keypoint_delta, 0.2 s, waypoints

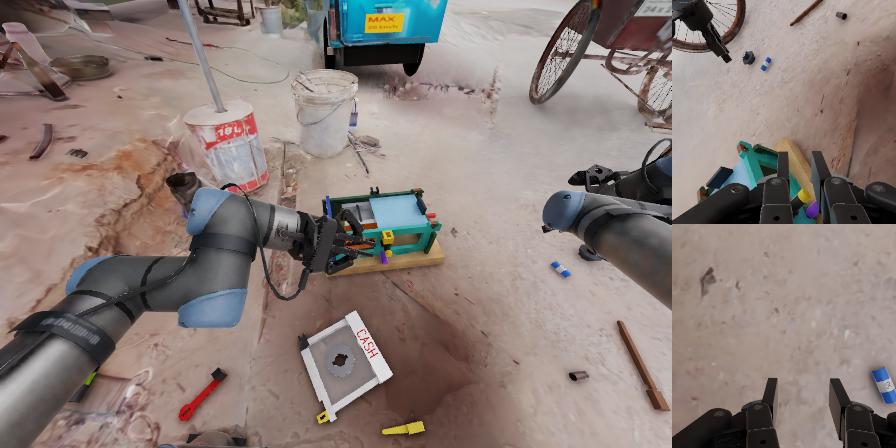R 612 527 436, 6 93 36, 100 -6 -2, 37. L 55 404 288, 83 53 15, -30 66 -69, 17. Camera 750, -2 75 66, 100 3 0

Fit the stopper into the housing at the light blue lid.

R548522452500506487509505481 L500500500500500500500500500
